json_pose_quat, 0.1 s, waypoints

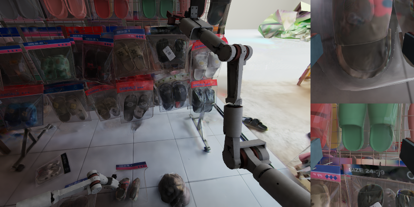R 785 -82 1017, 88 37 30, 38 -92 0, 77. L 531 239 66, 23 -23 -95, -14 -97 20, 78. Base. Camera 108 1 1015, 83 1 -55, 1 -100 0
{"right": {"position": [0.785, -0.082, 1.017], "rotation": [0.157, -0.579, -0.116, -0.791], "gripper": 0.077}, "left": {"position": [0.531, 0.239, 0.066], "rotation": [0.109, 0.985, -0.057, 0.123], "gripper": 0.078}, "base": [0.000, 0.000, 0.000]}

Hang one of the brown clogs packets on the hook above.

{"right": {"rotation": [0.158, -0.578, -0.116, -0.792], "gripper": 0.078}, "left": {"position": [0.536, 0.236, 0.055], "rotation": [0.108, 0.985, -0.057, 0.122]}}
